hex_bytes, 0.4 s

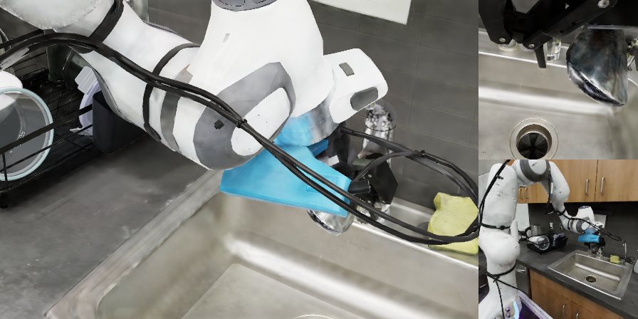R 124 537 704, 33 91 26, 85 -17 -50, 88. Camera 698, 0 55 83, 100 0 0

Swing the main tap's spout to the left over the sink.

82F5F678685781B9AD006
